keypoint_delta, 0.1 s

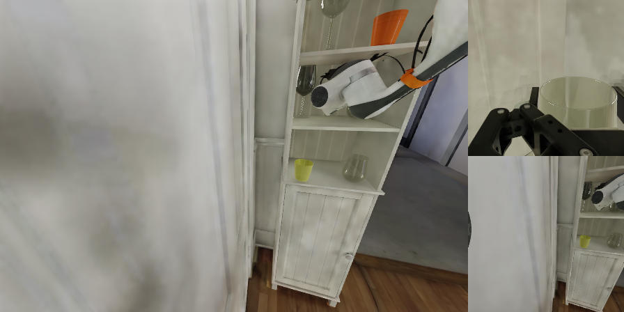R 581 29 752, 84 1 54, 54 0 -84, 76. Camera 382, -1 38 92, 100 3 0

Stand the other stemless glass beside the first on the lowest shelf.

R499501499523500464480499531
